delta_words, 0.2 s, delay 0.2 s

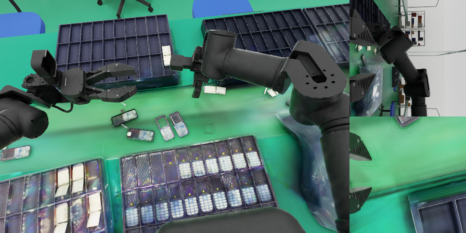R 92 747 442, -7 100 1, 9 -1 100, 48. L -113 437 290, 99 0 14, 14 1 -99, 51. Camera 782, 0 92 39, 100 0 0

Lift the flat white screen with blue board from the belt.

R right 56 down 15 away 26 tipnear 1 ccw 2 tipright 4 open 1 L right 0 open 1
